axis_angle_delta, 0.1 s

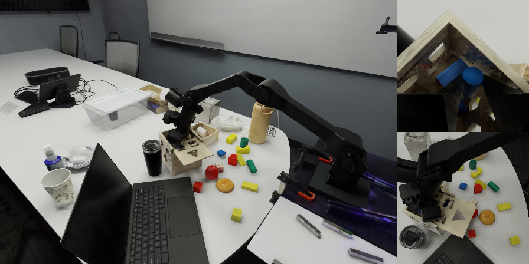R 595 69 109, 39 3 -92, 35 -93 12, 27. Camera 58 607 618, 52 -67 -53, -78 -63 2

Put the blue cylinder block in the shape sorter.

position: 0.1 0.0 -0.2; rotation: -0.25 -0.92 -0.30 0.2; gripper: 3.9
